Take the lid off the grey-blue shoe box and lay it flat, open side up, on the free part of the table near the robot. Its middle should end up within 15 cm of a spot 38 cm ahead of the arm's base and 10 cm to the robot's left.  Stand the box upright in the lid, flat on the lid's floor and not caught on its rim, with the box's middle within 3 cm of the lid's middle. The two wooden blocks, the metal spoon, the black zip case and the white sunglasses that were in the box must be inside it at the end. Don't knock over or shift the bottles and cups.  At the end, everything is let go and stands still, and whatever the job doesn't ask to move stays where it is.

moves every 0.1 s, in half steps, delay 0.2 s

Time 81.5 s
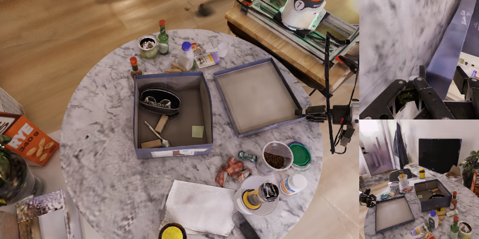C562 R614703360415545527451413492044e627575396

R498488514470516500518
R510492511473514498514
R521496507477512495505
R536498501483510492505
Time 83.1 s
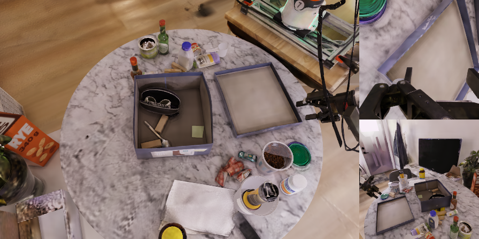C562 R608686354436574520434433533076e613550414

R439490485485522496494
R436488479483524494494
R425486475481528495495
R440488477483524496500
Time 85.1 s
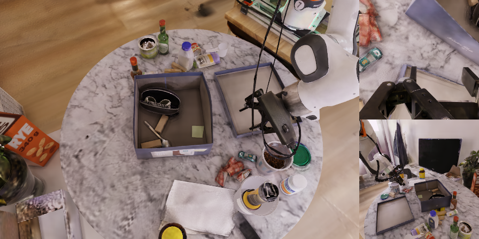C562 R552674340453587513454463581065e597546426

R432518462484526490500
R429520460482526491500
R419518456480528489500
R434520461484524490500
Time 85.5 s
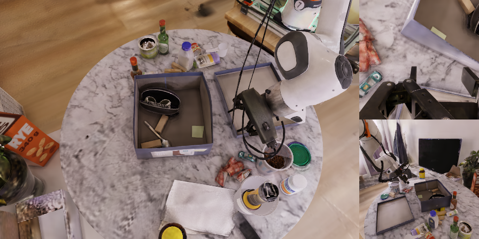C562 R543672337455589511461470587065e593548427

R427522460484524490494
R425524459482524491494
R414524454480526491500
R430526462484522490500
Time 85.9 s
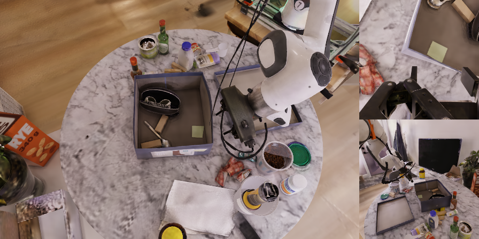C562 R532671333458590507469478592061e589552427

R425530461484522490500
R423532459484522490500
R412534455484524490500
R429534460486520490500
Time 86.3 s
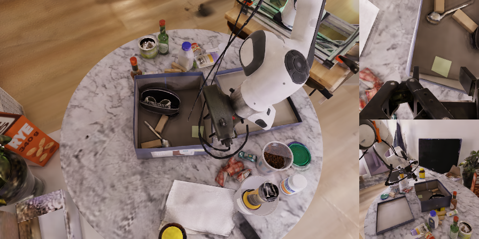C562 R521670330460592504477486596059e585556426

R432538462489518492500
R438540465491516491500
R442538466491514491500
R447538470493514493500
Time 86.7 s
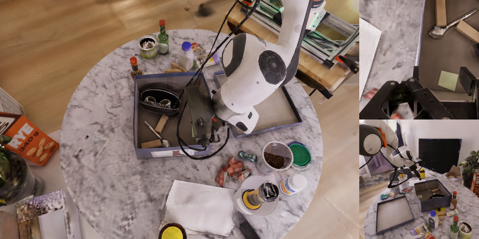C562 R510670326463593500485494599059e581563425

R454536475495512493500
R462536477495512493500
R471534482497510494500
R476534485499510494500
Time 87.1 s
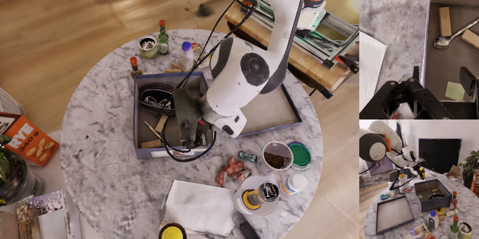C562 R504671323463593498487497599059e579568423

R478532487499510494500
R478532489499510494500
R478532489501510494500
R485532492501510494500
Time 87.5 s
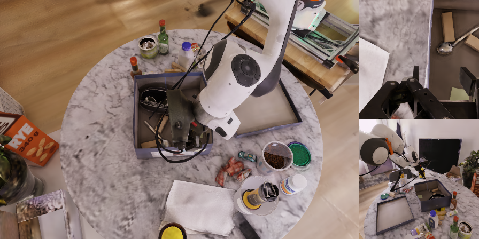C562 R500672322464593496489500599059e578572423

R491532493503508493500
R497532494503508493500
R501530496503508493500
R501530496503506495500
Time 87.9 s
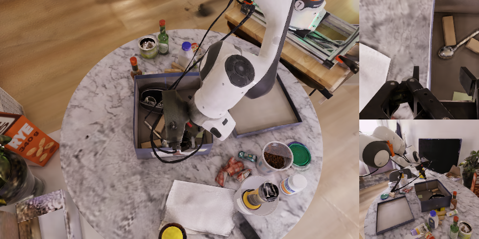C562 R497672321464593496490501600059e577574422

R502528498503506495500
R499524496501506496500
R493512495
R489498496
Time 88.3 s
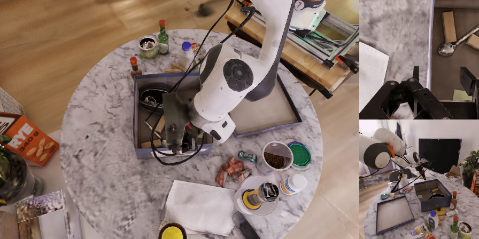C562 R499676321466594498492500600059e577576421

R488490498
R492488499
R498492500
hold
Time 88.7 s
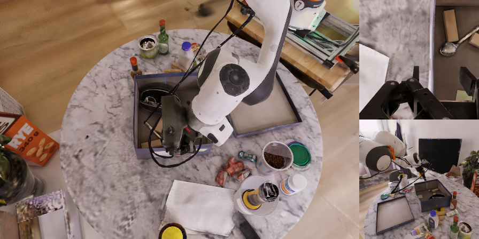C562 R497677320467594498494500600059e577579420

R504502501
R505502503
R503502504
R503502504
R503502504
R503500504
R503500504
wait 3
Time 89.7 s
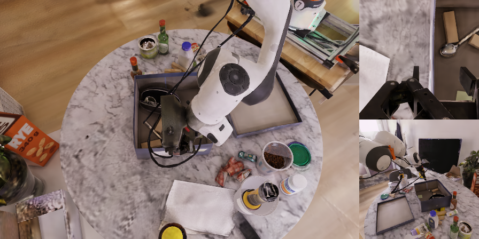C562 R497676320466594498493500600059e577579420

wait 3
R496504501500500500496
R494514501
R486536500500500500493
R481556497
R474574492498498500495
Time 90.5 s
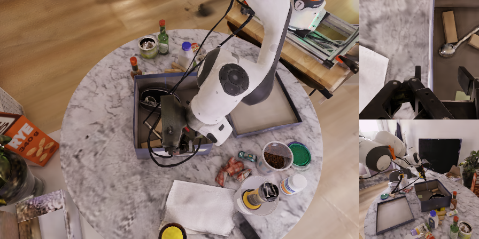C562 R497677321466594499494499600054e577580420

R469584484
R468572478
R472558474
R478538473
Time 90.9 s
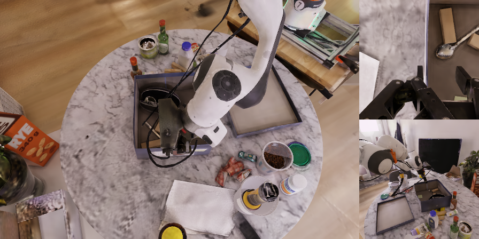C562 R495685323467594500493498600049e576584419

R482524472
R484514474496500503460
R487510478496500503460
R489510481498500502460
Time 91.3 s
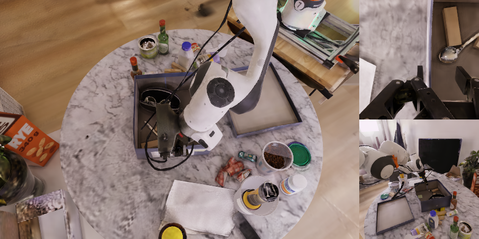C562 R493690322467594499493499600046e575589418

R492510485498500502464
R492512485498500502474
R490508487498500502484
R488502490498502502494
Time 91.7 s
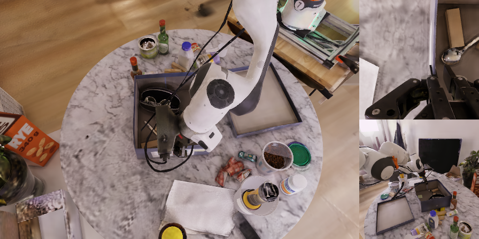C562 R493691321467594499493499600011e576591417

R489498494
R491498497
R494498501
hold
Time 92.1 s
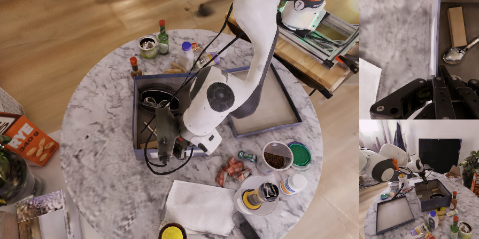C562 R492692320466594498493499600004e576594416

hold
hold
hold
R501492504
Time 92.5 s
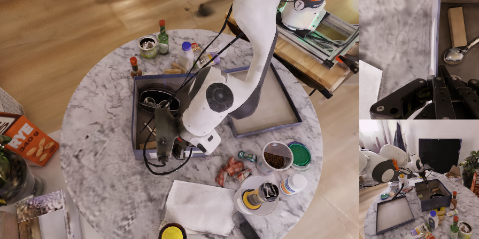C562 R492692320466594498494500600004e576594416

R501484504
R501464504
R503444504
R507410505
R513378508
R526352514
R540338524506498497496
R554332534508496497497
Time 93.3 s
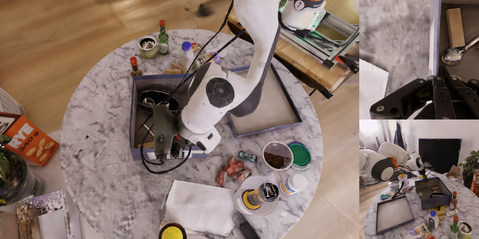C562 R491684318465594496494502600004e577591417

R548372539508496497497
R555374544508496497497
R564384549510496497497
R574380552510496497497
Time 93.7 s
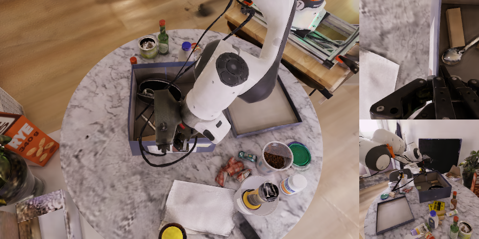C562 R494665317466594495493503600004e578577419

R591394557510496499497
R604412561510496499497
R588438562510498500497
R593468567510498500497
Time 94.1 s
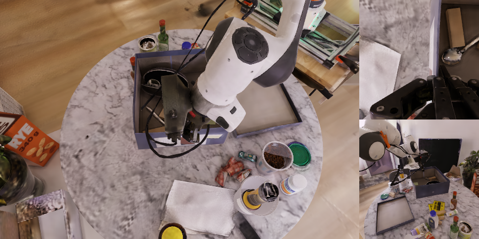C562 R501652318468595495491502600004e581566423

R597488568510500500497
R599496566508500501497
R603500563506500501497
R605500563506498501497
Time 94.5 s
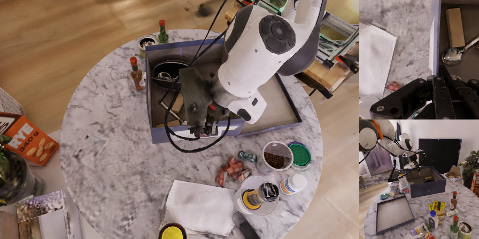C562 R513650322469595498489498599004e585556426

R605500565
R605502567505498503497
R607502567505498503497
R605502569507498503497
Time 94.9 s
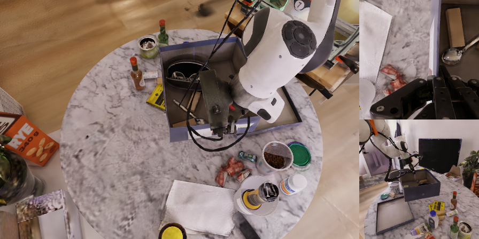C562 R526654325472596500487496599004e589551428

R605502567507498503497
R603502567507498505497
R601502566505498505497
R601502566505496505497
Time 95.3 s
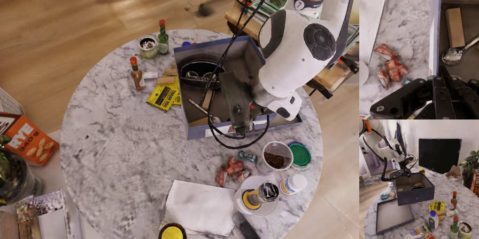C562 R539659330474597502485494599004e593546430

R601502566505496505497
R599502566505498507497
R599502566505498507497
R597504566505498507497
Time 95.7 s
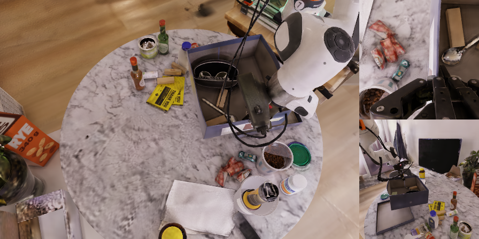C562 R553664333476597503482492598004e596542432

R595504567505496507497
R591506567503498508497
R584506564503498510497
R574504562503498510497
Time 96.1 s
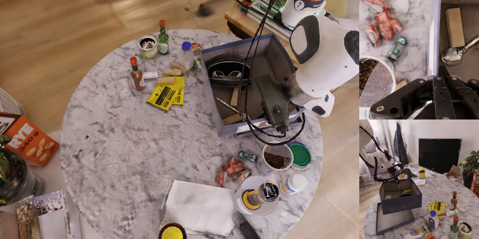C562 R567669337478597505480490598004e600540432

R555498556502498512497
R544494550502498512497
R533492548500498512497
R529490546500498510497
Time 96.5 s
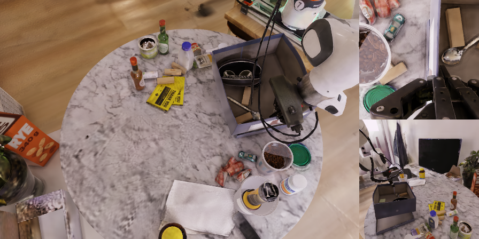C562 R578673341479597506479489597004e603539431

R527488545500498510497
R523486543502498512497
R518484540500500512497
R518484540500500512497
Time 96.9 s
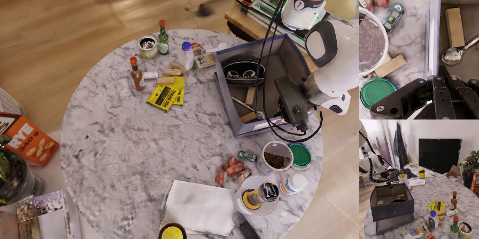C562 R583675343479598507478489597004e604538431

R518484540500500512497
R516484540500498512497
R514482538500498510497
R508480537500498510497
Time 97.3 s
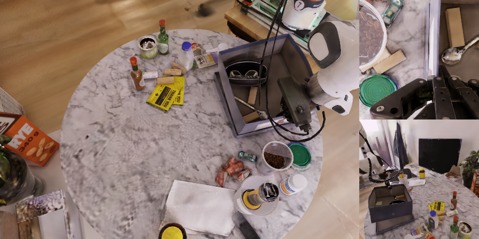C562 R586677344479597507479488597004e605538431

R503478536500500510497
R501476534500500512497
R501476534500500512497
R501476534500498512497
